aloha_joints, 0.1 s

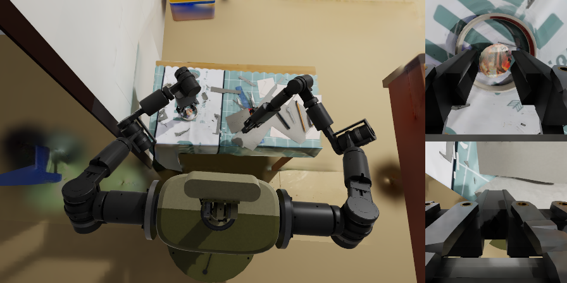R joints -33 74 41 -65 77 96 14, 405 -123 57, -23 43 -87, 33 -81 -49, 0. L joints -139 -101 144 -62 -33 100 -89, 500 160 30, 0 0 -100, 57 -82 0, 34. Camera -34 23 1257, 30 1 -96, 6 -100 1
[-2.427, -1.767, 2.514, -1.078, -0.576, 1.752, -1.553, 0.44, -0.581, 1.300, 0.710, -1.128, 1.339, 1.670, 0.252, 0.00]

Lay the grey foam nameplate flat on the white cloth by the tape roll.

[-2.448, -1.786, 2.500, -1.110, -0.586, 1.761, -1.563, 0.47, -0.581, 1.300, 0.710, -1.128, 1.339, 1.670, 0.252, 0.01]
